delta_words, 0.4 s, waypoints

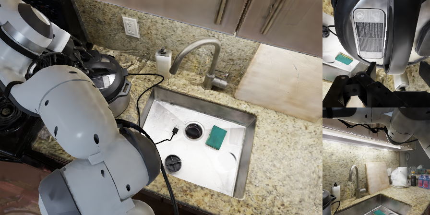R -257 659 495, 42 90 13, -25 -1 97, 64. Camera 1105, 0 90 44, 100 0 0

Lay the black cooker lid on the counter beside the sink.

R left 1 down 28 away 3 tipnear 1 cw 1 close 40
